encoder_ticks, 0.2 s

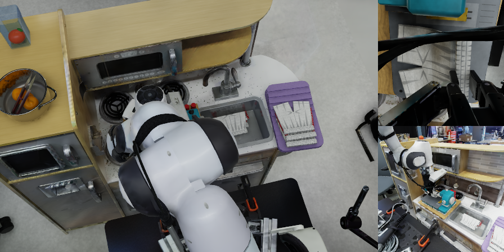R joints 25 39 -10 -122 19 162 -99, 552 127 128, 5 0 -100, -99 -14 -5, 17. Camera -21 131 1462, 41 -8 -91, -19 -98 0
2330,2494,1937,664,2263,3892,925,17

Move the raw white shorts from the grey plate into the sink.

2414,2308,1853,575,2195,3804,989,0
